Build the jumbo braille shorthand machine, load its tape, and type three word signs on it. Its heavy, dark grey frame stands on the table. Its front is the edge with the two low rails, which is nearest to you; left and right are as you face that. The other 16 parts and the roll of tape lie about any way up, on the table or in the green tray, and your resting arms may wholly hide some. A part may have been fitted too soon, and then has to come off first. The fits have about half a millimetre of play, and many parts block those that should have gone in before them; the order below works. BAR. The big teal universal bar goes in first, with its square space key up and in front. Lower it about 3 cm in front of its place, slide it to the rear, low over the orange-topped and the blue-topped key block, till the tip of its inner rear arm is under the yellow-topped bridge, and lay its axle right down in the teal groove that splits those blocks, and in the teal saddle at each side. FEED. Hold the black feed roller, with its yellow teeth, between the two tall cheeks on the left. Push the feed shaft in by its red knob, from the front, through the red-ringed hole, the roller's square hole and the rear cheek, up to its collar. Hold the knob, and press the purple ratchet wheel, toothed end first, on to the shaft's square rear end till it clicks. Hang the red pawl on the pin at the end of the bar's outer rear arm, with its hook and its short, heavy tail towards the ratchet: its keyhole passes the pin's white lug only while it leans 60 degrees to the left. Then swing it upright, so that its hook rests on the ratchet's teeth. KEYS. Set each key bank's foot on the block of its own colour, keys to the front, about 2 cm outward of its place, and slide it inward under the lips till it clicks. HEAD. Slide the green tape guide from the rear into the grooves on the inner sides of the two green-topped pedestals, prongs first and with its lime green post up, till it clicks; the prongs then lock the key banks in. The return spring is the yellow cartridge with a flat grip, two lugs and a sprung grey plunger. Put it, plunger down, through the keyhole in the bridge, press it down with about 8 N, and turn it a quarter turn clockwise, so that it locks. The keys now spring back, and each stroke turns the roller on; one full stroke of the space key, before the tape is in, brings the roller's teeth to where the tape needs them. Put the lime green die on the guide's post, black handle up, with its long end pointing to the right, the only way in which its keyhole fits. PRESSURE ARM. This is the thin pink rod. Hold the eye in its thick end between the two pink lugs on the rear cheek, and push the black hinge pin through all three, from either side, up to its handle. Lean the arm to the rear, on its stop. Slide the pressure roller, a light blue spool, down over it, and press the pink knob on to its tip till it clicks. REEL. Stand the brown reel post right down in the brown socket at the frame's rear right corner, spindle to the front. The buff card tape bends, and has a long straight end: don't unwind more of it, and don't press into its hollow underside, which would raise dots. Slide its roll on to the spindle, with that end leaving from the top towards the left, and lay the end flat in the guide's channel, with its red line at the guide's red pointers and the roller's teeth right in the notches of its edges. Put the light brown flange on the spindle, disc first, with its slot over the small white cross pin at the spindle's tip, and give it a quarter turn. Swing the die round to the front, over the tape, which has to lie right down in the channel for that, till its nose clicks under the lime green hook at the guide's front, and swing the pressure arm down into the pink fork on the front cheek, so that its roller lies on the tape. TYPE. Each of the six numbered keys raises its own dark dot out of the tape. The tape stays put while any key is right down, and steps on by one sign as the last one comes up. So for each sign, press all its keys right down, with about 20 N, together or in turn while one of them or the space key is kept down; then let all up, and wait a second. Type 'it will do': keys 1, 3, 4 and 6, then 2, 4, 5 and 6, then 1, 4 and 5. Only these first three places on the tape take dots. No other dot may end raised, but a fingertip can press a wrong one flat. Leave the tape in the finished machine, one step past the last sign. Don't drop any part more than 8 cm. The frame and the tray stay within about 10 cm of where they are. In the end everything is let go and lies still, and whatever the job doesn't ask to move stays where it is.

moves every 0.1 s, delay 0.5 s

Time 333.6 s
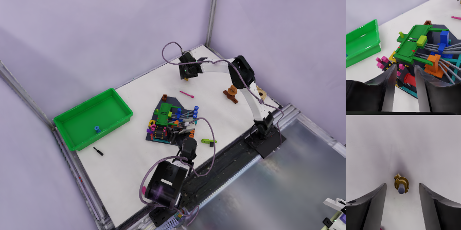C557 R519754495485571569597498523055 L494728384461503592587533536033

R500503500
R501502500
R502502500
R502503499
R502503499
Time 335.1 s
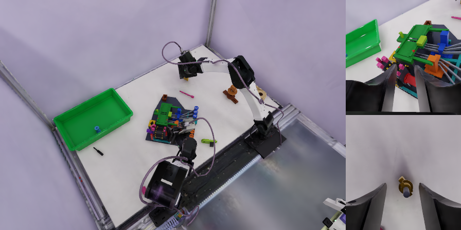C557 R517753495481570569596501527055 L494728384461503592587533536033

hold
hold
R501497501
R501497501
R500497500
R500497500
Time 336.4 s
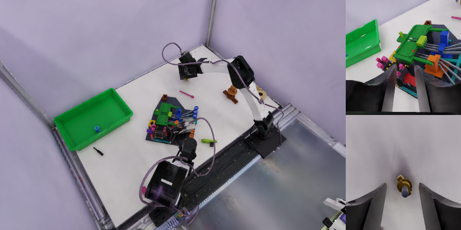C557 R518755495482571568596500527055 L494728384461503592587533536033

hold
R500499501501500500460
R500499501501500500460
R500499501501500500460
R500499500501500500478
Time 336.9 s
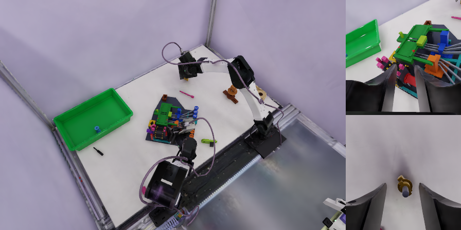C557 R517754495481571568597500526055 L494728384461503592587533536033

R500499500501500500478
R500499500501500500478
hold
hold
R500494500 L500496501
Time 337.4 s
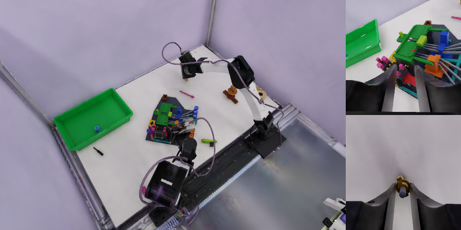C557 R518754495482571568597500526023 L494728384461503592587533536033

R501489499499500500490 L500493501
R500484498 L506489511502505496500
R498478497498500502490 L511483521503511491500
R485471486492498510490 L524476539504523482505
R474467475487496517490 L533473551504533473505
R461456454476494527490 L529465555504536469510
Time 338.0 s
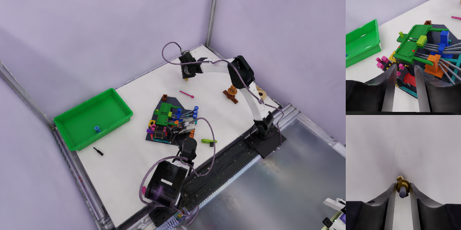C557 R518754495482570569597500525023 L494728384461503592587533536033

R452444437467493534490 L523462552503536468506
R450429426463493537490 L514462542499536468510
R452420420461493536490 L509464533496536468506
R460420413458493533490 L501466522494533472509
R467422409455492529490 L496467513494529475505
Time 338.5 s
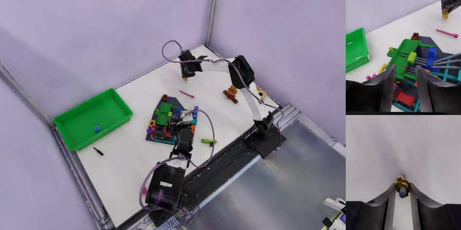C557 R516752493479574564597506525023 L496720395475503597595519524037

R475426404449492525490 L498474504493526478509
R481427401445492522490 L500479498492525480506
R488427399438492517490 L502483495492523482505
R494425397433491514490 L502484495492520484500
R498426406433492509490 L506490498494515488500
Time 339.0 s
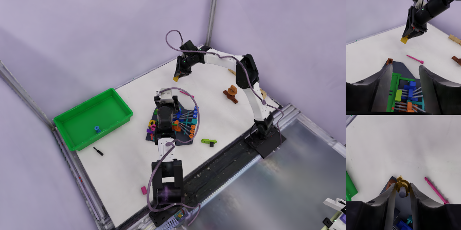C557 R502732474448578534585549518023 L493702412507500600599485493050

R501434415435492504490 L511495502495511491500
R504445431443492500490 L511501503496507494500
R504456444450492498490 L508502502497505496500
R503470458460493497490 L505500501498503497500
R504478467467494496490 L504498500499502498500
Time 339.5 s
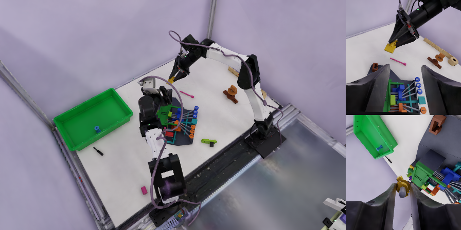C557 R495713448430570487572568484023 L489692414528500596590465474057

R503483475475495498490 L503497500499502498500
R503484480482495499490 L503497500
R502487483486495500490 L503497500
R502489484488495500490 L502499501
R501491484489495500490
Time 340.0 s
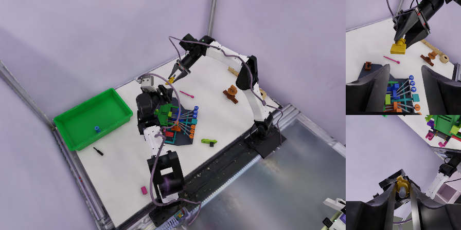C557 R495698432429554454571556457023 L490692414533502594587460470057

R501492485489495500490 L501502501
R501492487491496501490
R501493490493497501490
R502494494495498501490
R502496497497499501490
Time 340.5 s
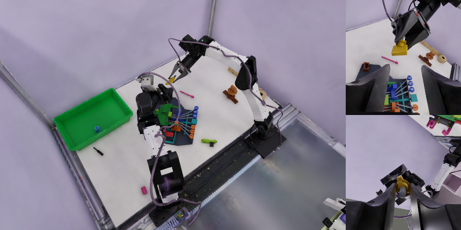C557 R496696430431550447572548451023 L491691414534502594586459469057

R501498499
hold
hold
hold
hold
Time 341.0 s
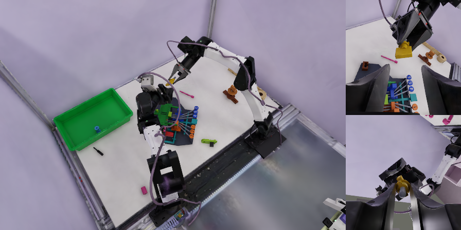C557 R496694426433545441574544449023 L491692414535502594585458469057

L501500500500500499500
L502500501499499497500
L502500501498499495500
L501500502498498493500
L500500502497497492500
L499500502497496492500
L499500505498496493500
L499500508499496494500
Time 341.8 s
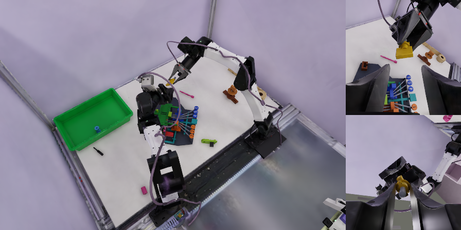C557 R496694426433544440574543449023 L492692414535502594585457469057

L500501512499497496500
L501500516500497498500
L501497517501497499500
L501496517502497500500
L500496514502497500500
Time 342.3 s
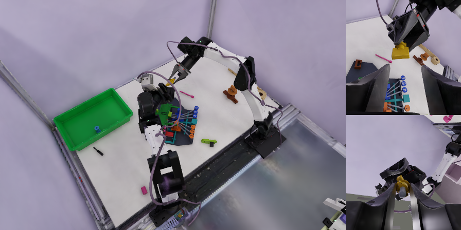C557 R496694426433544440574544449023 L494691415534503594582450471057

L498497512502497500500
L497497508502497500500
L496497505
L496496503
L497496502
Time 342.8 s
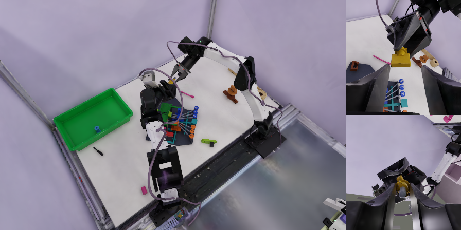C557 R496694426433544440574544449023 L496692420534503594580447473057

L497496502
L497496502
L497496502
L498497501
hold
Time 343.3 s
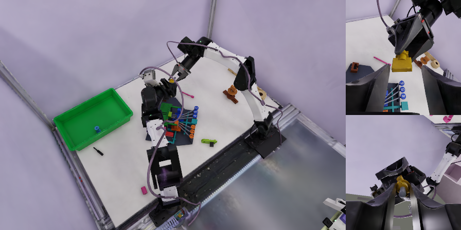C557 R496695426433544440574544449023 L496693421533504594581447474057

hold
hold
hold
hold
hold
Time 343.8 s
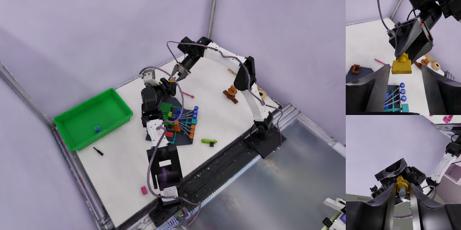C557 R496695426433544440574544449023 L495691422532502595581448474057

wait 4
L499502500
L498503500499501500500
L498503500
L499502500
L500500499
L500498499
L500498499
L500498499
L499498499
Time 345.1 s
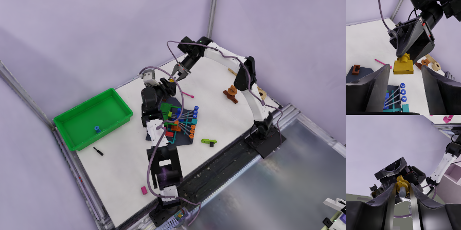C557 R496694426433544440574544449023 L495692422531502595581448474057

L499498499
hold
hold
hold
hold
hold
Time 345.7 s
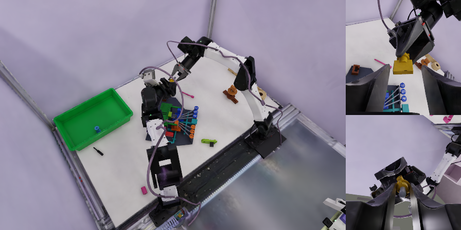C557 R496694426433544440574544449023 L495692422532502595581448473057

hold
hold
hold
L499500500501499500460
L499502501500499500460
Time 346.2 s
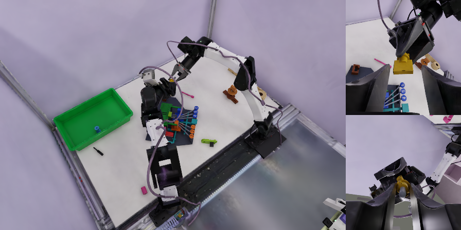C557 R496694426433544440574544449023 L495692422532502595581447474057

L499502501501499500460
L500501500501500500469
L500501500501500500469
L500501500501500500469
R500501500500500500514
R500501500500500500509
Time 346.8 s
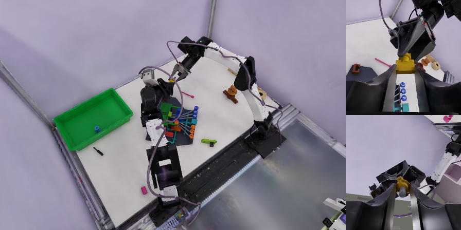C557 R496694426433544440574544449023 L495692422532503595581447474031

R503498504500500500508
R507496508
R514491513 L500503500
R518487517 L500504500
R517491516502499501500 L500505500
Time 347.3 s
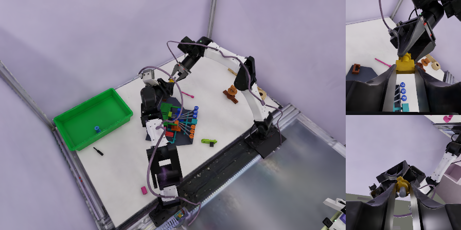C557 R496694426433544440574544449028 L495692422532503595581447474031

R513500512501499500500 L500505500
R514505508510498501500 L500499500
R516503507521497505500 L500492499
R528505519544496508500 L494493504491495495490
R542504531563495510500 L487495509484491491490
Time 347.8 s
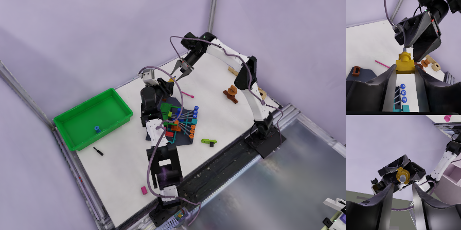C557 R500688429431544443572547449032 L495691422532501595581448473031

R558504540573494508500 L479497514475484486490
R568509545575494503500 L474502516469478482490
R572520544570494496500 L470514510463473481490
R572530545565495490500 L469524503459471480490
R571536544559494484500 L470530490457470482490
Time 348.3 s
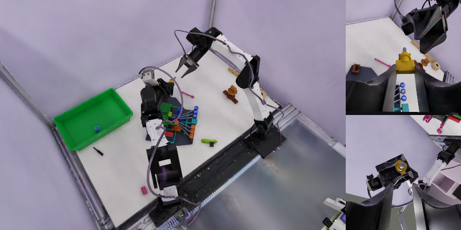C557 R507689433430553451571558461032 L494692422531504595580446476031

R570537543555494481500 L472530481457469484490
R571535540552494477500 L473533469457468487490
R573534537549495475500 L474534461456468489490
R572532531543496475500 L476541451454468492490
R569530526538498475500 L477545443452468494490
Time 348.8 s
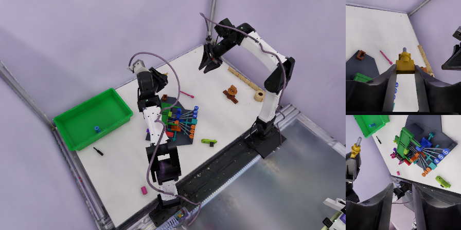C557 R536690443431573499572568515032 L485689428511529595570430513031

R558527521530499478500 L480557443451472497490
R549524517524500481500 L483565444450476498490
R534516517518500485500 L489567454455483499490
R523511517514499488500 L493564461461488500490
R511504518510499492500 L496551466468492501490
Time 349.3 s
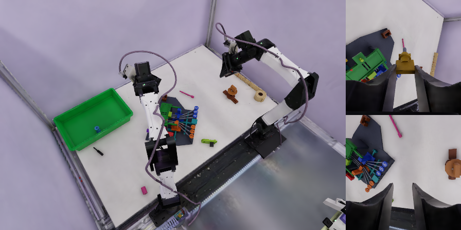C557 R564704447450579535583532546032 L476696421488567573546438564031

R504502517507499495500 L497536470475494501490
R501501515505500497500 L498523475481496502490
R500501513504500497500 L498517478484497502490
R500502512503500497500 L498513480486498503490
R499501512503500498500 L498512482487498503490
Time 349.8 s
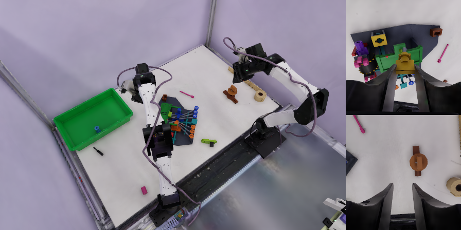C557 R581712447464577552586506551032 L471720409480594528525477594031

R499502511503501498500 L499509484490499503490
R499502508 L500507485492499503490
R500501504 L500505486494500503490
L500507486494500503490
L500507488495500503490
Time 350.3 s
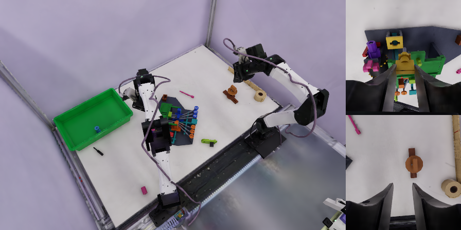C557 R582712448465576555586502552032 L470731405480597510521494598031

L500504490496500503490
L499505490497500503490
L498508490496500503490
L497512490496500503490
L497516491495500503490
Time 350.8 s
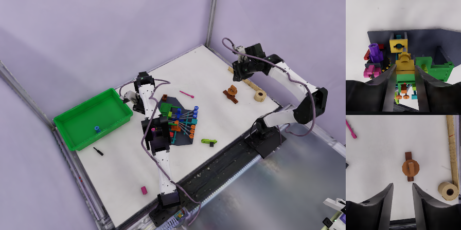C557 R582713451467575557586499551032 L470736404480598506520498598031

L497515491495500503490
L497513491495500502490
L497511491494500502490
L497509491494500503490
L497508491494500503490
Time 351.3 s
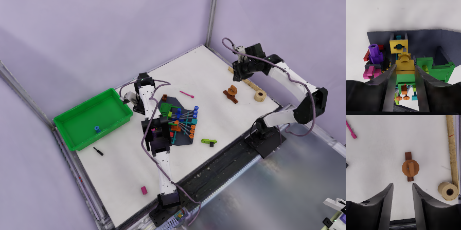C557 R582713451467575557586499551032 L470736403480598507520497598031

L497508491494500503490
L497508491494500503490
L497508491494500503490
L497508491494500503490
L497508490494500503490
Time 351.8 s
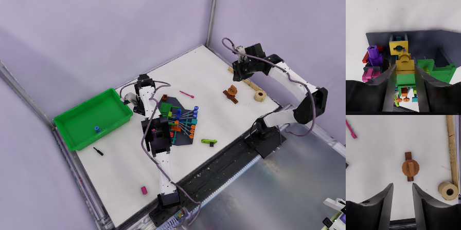C557 R582713451467575557586499551032 L470738403480598508520496598031

L497509490494500503490
L497508491494500503490
L497508491494500502490
L498500494497500501490
L499491498500500500490
L500489497499500501490
L500487495498501502490
L499489493497501503490
L498492489495501504490
L499495488494501504490
L499495488494501503490
L499494488494501503490
L500494488494501503490
L500494488494501503490
L500495488494501503490
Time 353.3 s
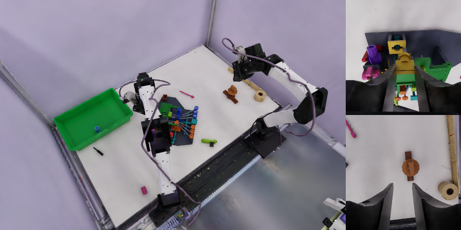C557 R582713451467575557586499551032 L469736404480597509520495598031

L500496488494501502490
L500499489495501501490
L501501492496501501490
L501502495
L501501498
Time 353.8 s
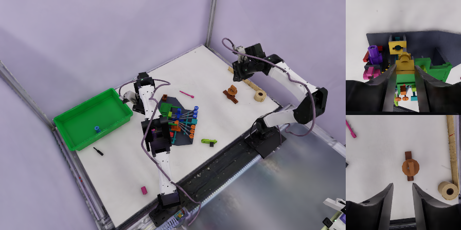C557 R582713451467575557586499551032 L469736404479597509520495598031

L502501500
L502501501
L502501501
hold
hold
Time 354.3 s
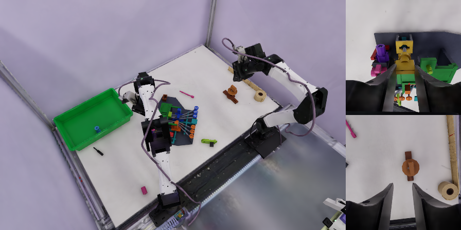C557 R582713451467575557586499551032 L468734401476597504520500598031

hold
hold
L500504500
L500507500
L500512501
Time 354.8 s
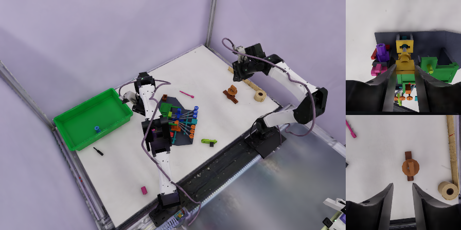C557 R582713451467575557586499551032 L469734401476597504520501598031

L500514502
L499511503
L498509503502499499490
L498504503
L498502503
L499503502
L500504501
L500503501
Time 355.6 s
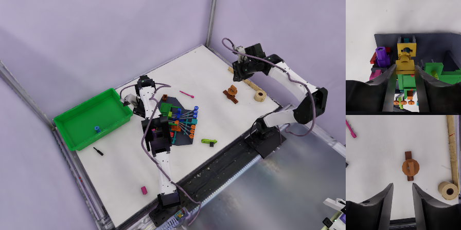C557 R582713451467575557586499551032 L469740400477597502521503598031

hold
L500499502
L500498502
hold
L501498500
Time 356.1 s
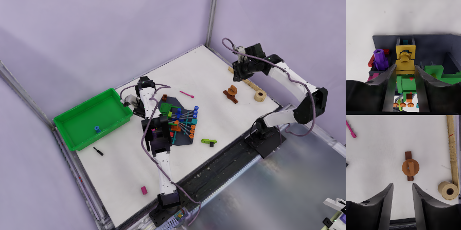C557 R582713451467575557586499551032 L469741400477597503521502598031

hold
L500498500
L499496500
L499496501
L499496501
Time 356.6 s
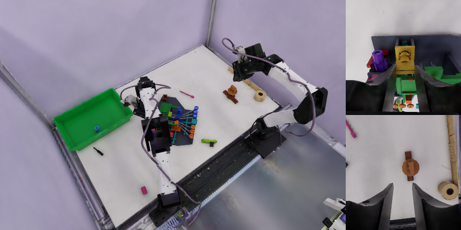C557 R582713451467575557586499551032 L469742401477597503521502598031

L498496500
L498496500
L499498501
L500500502500500501490
hold
L500499502
hold
L500499502
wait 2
L500500502
L499501502
L499502501
L499503500
L500503501
L500503501
L499503501
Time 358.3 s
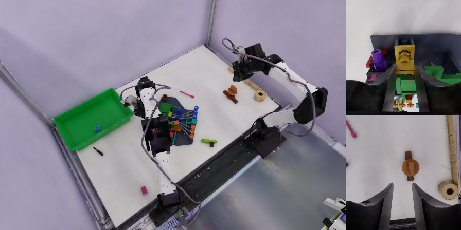C557 R582713451467575557586499551032 L469742401478597503521501598032

L498503501
L497503500
L498504500499500502490
L499504499
L501504499499501500490
L501504499
L502504499
L502504500
L502504501500500499490
L501504500
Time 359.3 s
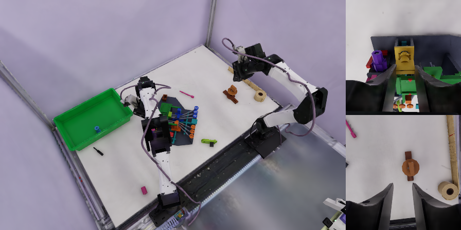C557 R582713451467575557586499551032 L469742401476597504521501598032

L500505500
L500505500
L501506499
L502508499498500499490
L502509499
L502509499
L501509498
L501509498
L501509498
L502509498
L502508499
L501505499
L501504498
L501504498
